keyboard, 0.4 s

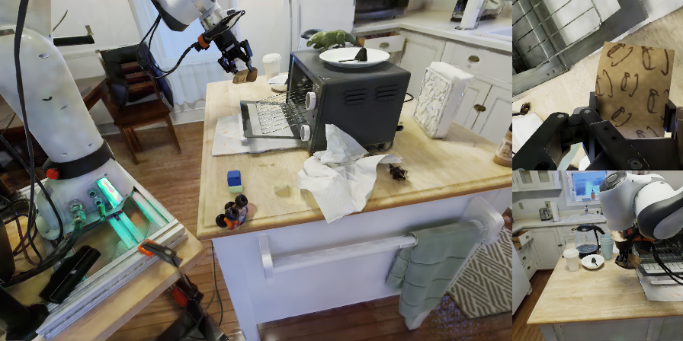R -65 269 963, 45 88 -18, -80 48 36, 57. Camera 404, -6 60 80, 100 9 0

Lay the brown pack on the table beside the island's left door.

> a21 f46 w52 e7 j2 x39
